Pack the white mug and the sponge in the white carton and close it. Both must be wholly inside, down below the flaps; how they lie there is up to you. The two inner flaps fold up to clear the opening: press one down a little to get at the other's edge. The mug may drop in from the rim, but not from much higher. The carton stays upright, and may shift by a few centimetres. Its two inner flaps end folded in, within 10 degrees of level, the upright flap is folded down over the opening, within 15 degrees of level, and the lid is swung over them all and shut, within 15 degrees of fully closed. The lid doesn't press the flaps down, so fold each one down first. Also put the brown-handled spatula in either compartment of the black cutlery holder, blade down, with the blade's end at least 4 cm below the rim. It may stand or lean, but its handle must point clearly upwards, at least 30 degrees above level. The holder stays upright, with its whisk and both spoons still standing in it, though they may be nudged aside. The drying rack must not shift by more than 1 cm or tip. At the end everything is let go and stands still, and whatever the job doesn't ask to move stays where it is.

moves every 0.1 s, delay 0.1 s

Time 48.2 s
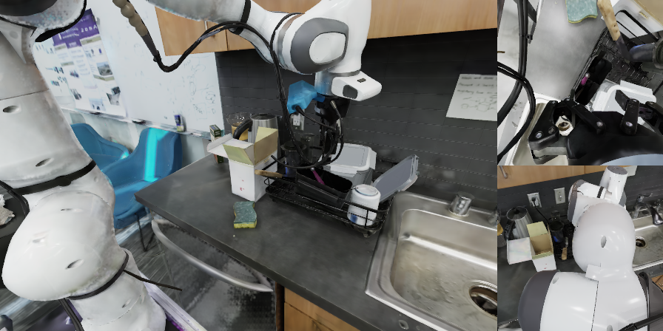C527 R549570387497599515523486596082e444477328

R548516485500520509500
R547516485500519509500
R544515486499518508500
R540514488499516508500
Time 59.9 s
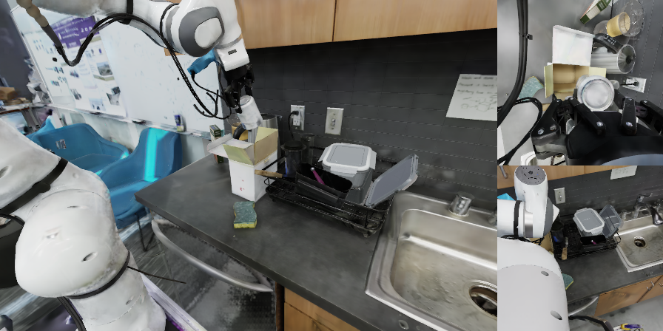C527 R494543439513589544550456575072e409476319

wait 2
R500514504497502503490
R501529508493504506490
R501539511491505508490
R502547512490504509490
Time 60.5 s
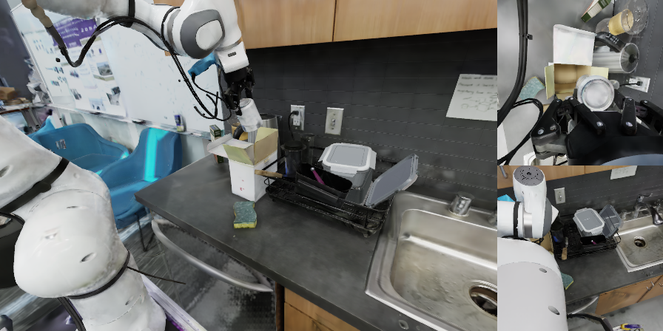C527 R494548440513591540553460575072e412476321

R503549512490504510490
R503548511490504509490
R502549509491502508490
R501549508492501507490
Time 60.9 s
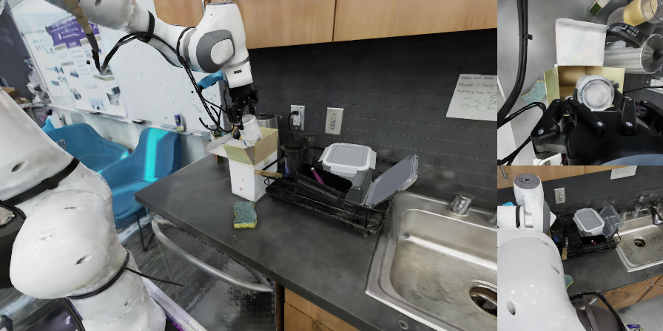C527 R495563442507595530558471576072e420475328

R501548506493500506490
R501549506494500505490
R502549507494499505490
R501549507494499505490
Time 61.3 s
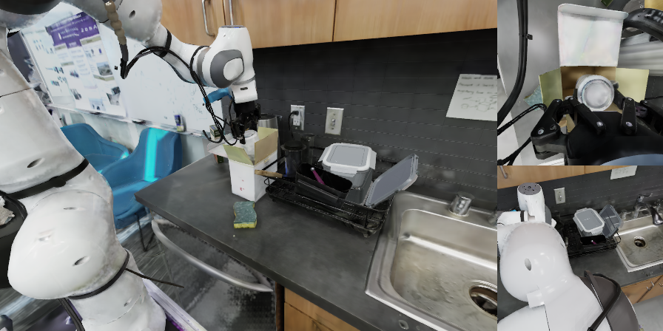C527 R495577443502597523559480578072e430476334

R501546507494499505490
R501541507494499505490
R500532507496499504490
R499526507496499504490
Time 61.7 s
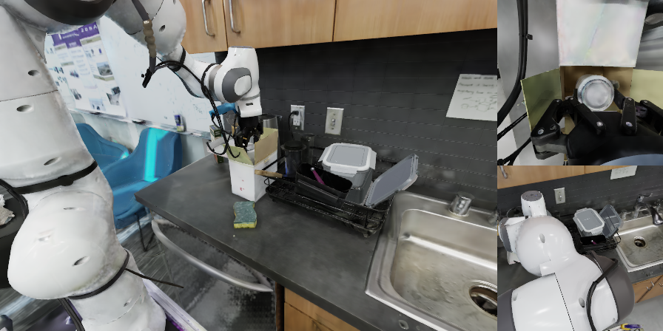C527 R496589443498599516559488580072e438477338

R499522506497500504490
R498519505497500503490
R497517504497500503490
R496515502497499503490
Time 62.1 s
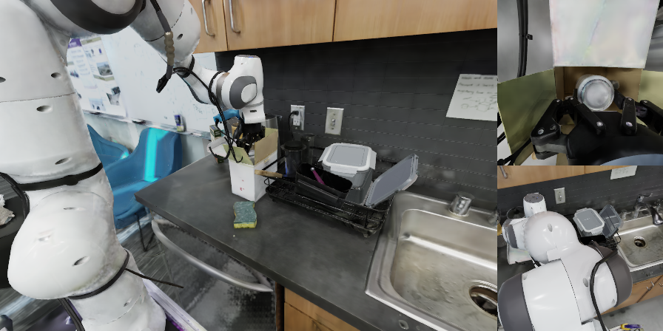C527 R496594444495599514560491580072e444479341

R496514501497499503490
R495514500497499503490
R495514499496499502490
R495512499496499502490
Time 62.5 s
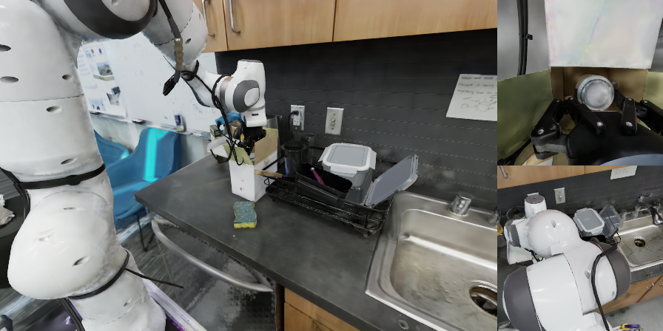C527 R497597444494599513559493580072e446480343

R495508499497499502490
R494506499498500502490
R494504499498500502514
R494504498498500502510
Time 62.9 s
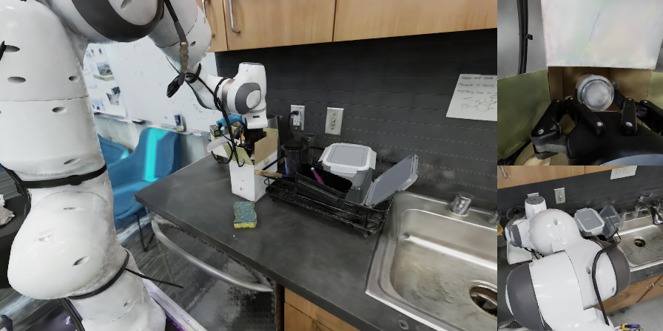C527 R497599445494599512559494580072e448481344

R494504498498499501510
R494504498
R494505498
R496505498
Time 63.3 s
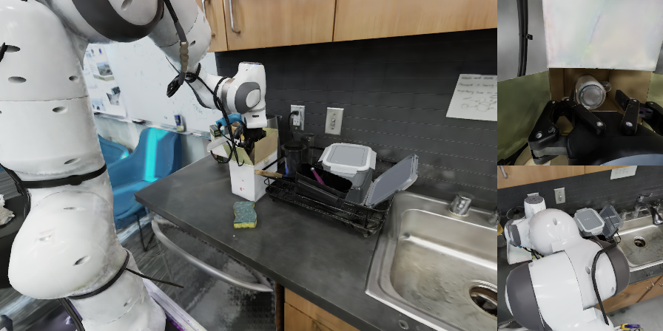C527 R496599445493599511559495581082e448481344

R499504498
R500503498
R501501498
hold
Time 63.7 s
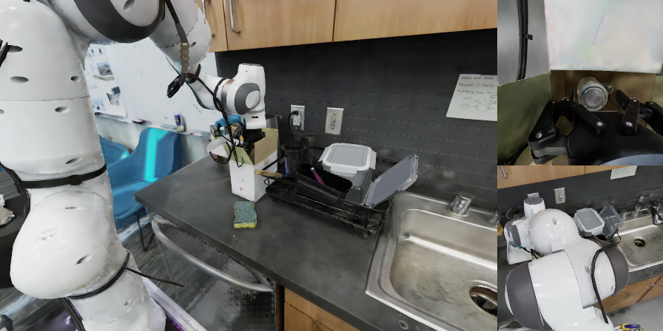C527 R495600444492599510559496581082e448481344

hold
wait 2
R502479498503499495500
R505459497506497490500
R506439497510492489500
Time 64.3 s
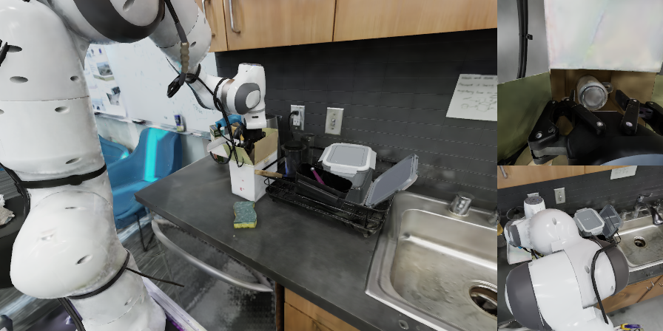C527 R496597445494599511559494581082e445480343

R504427495513487489500
R498433490511481492500
R494444485508477495500
R489460481504474497500
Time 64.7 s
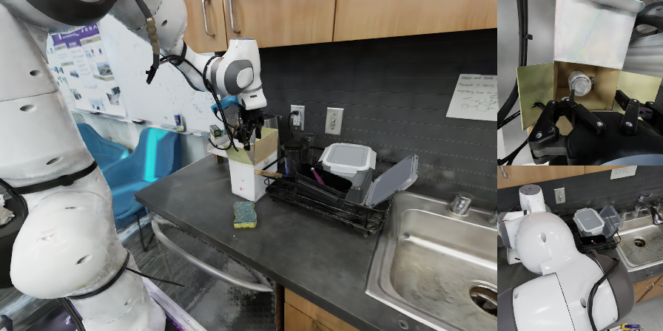C527 R498577445501598521545481587082e435477337

R486471481502473498500
R485477482501472498500
R484478483500471498500
R484478483500471498500
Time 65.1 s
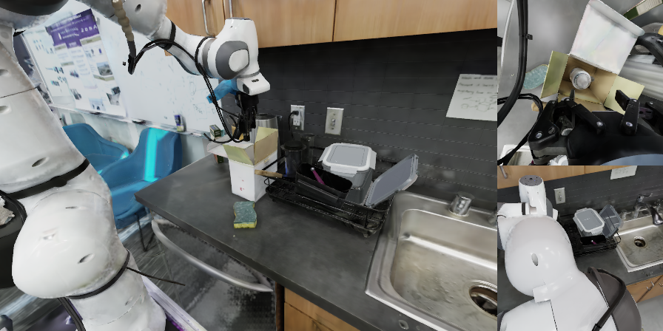C527 R495569440499598520520481596082e428475332

R484476483500471499500
R484476483501471499500
R485477484501470499500
R487480482502470499500
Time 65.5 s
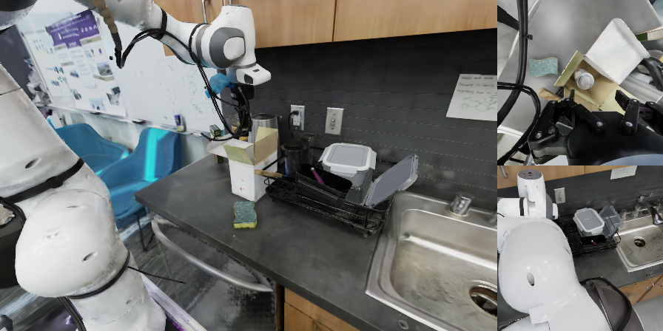C527 R492563435496598517492483598082e424475328

R488484481502470500500
R490490478503470500500
R491495475504470500500
R492502471505471501500
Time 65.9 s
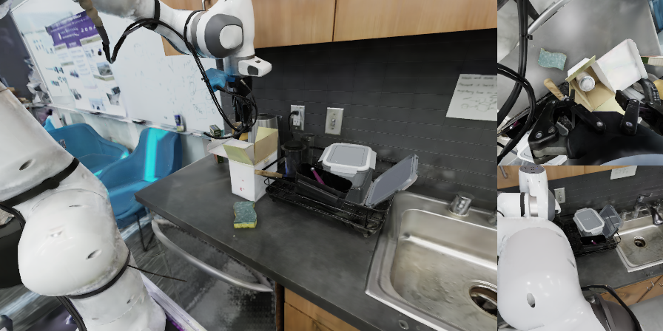C527 R490559429493599515465484592082e421475324

R493508467506471501500
R495514464506471501500
R496518462507471501500
R497520461508471502500
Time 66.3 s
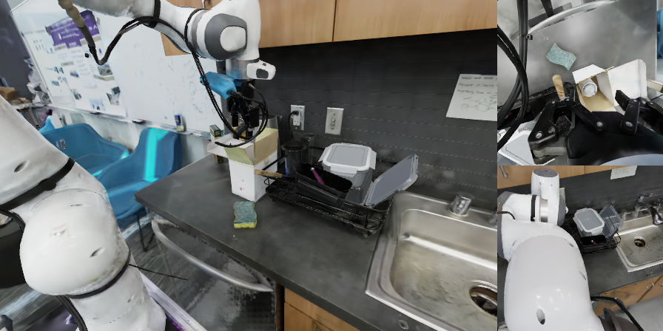C527 R490562419488598515441481579082e419475320

R498521460508471502500
R498521461509471502500
R498521461509471501500
R498522462509471501500
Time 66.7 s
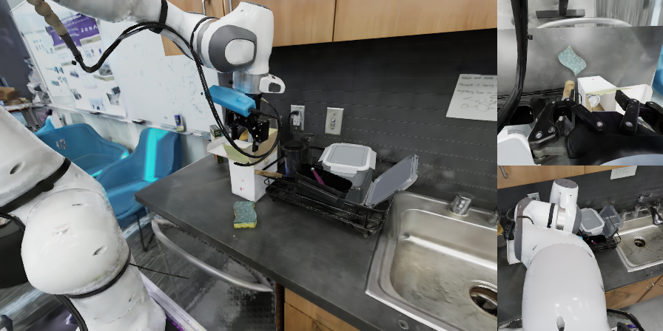C527 R492569406482597515422477558082e419475317

R497522463509471501500
R497526467509471499500
R496530470509471498500
R495537481509474494500
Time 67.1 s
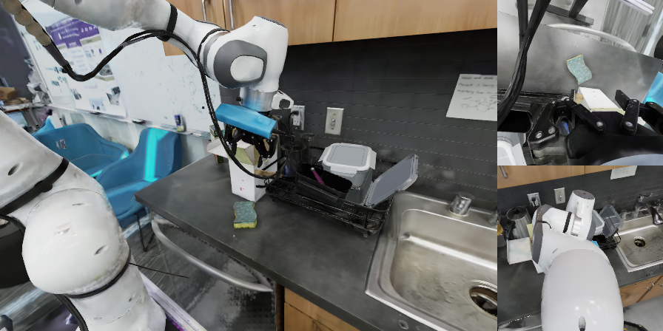C527 R492577395475596514410472533082e419475314

R496543491509477491500
R496545498508480489500
R495547504508482488500
R497548507508484488500
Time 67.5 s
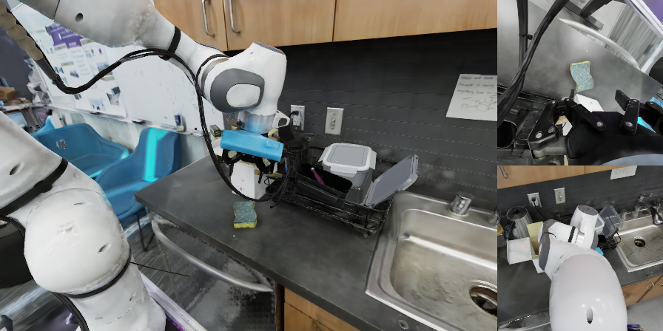C527 R490589393479597515403477513082e420475314

R498548509508485489500
R498545509508487490500
R499539509507489491500
R501533508506491492500
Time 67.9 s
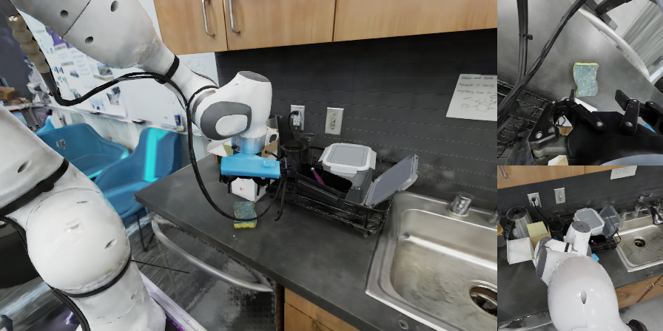C527 R488603395486597517401486498082e423475316

R502526507506492493500
R503521506506493494500
R504517504505495495500
R504514503505496495500
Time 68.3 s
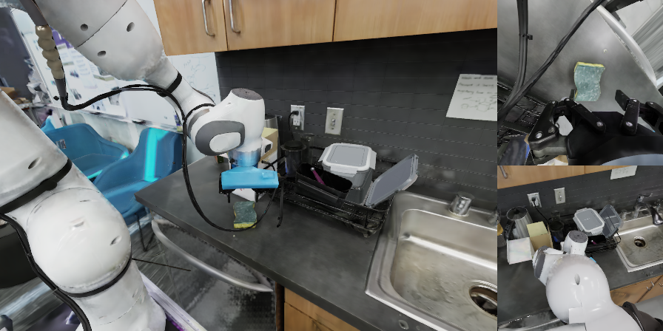C527 R488610396489597519401491491082e427475319

R504512503504496496500
R504511503504496496500
R504511503504497496500
R504510502504497496500
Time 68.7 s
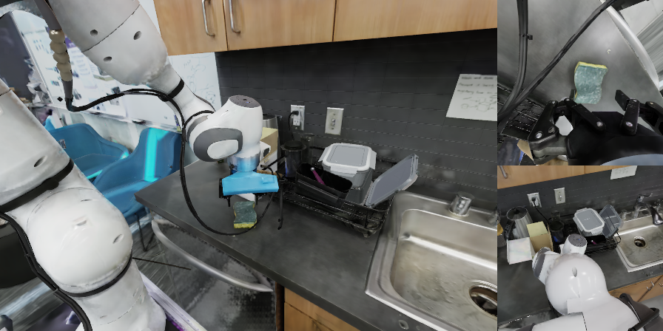C527 R487613397490597520401493488082e429475321

R504508501503498496500
R505505500503498496500
R505503500503499497500
R505501500503499497500
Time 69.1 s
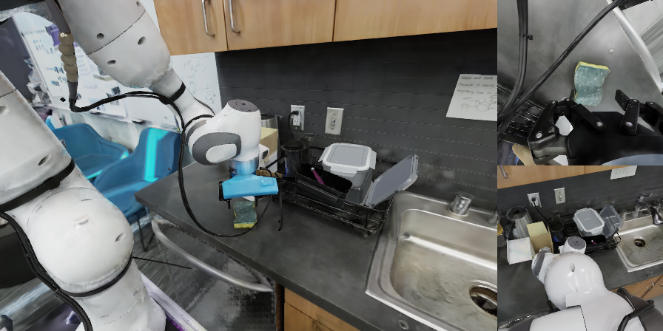C527 R487615397491597521401494486082e430475322

R505501500503500497500
R505501500503500497500
R504501499
R502501499
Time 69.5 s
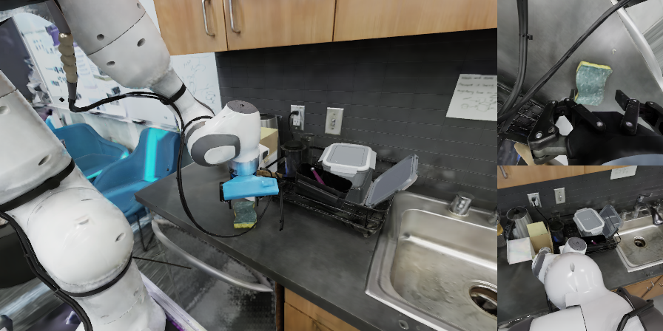C527 R488615397493597523401496486082e430475322

hold
hold
hold
hold
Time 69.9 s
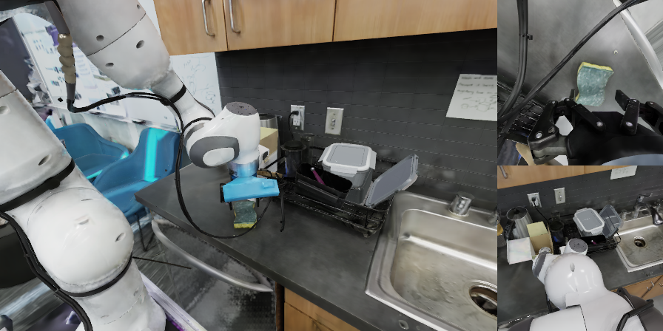C527 R488615397493597523401497486082e430475323

R500507504502496500500
R500514507504494499500
R501518508504493499500
R501521506502495499500
R501519505501496499500
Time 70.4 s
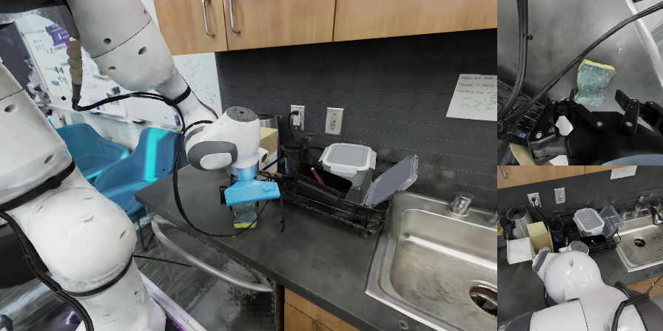C527 R488618399493596528402498480082e432475325

R502516506
R502512507
R503511508
R504510508501499500500
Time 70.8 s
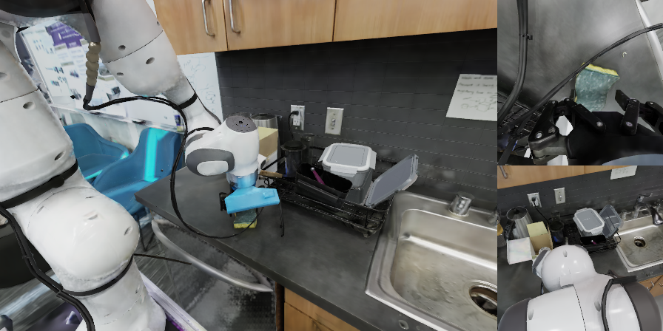C527 R487623399493596528402499479082e435475329

R504510508
R504507507
R504504506
R504502506
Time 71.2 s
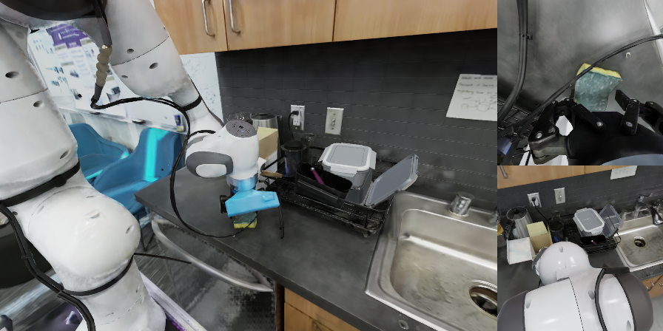C527 R487625400493596528402499478082e437476332

R504500506
R504500506501500500460
R504501506501500500460
R503501505500499500460
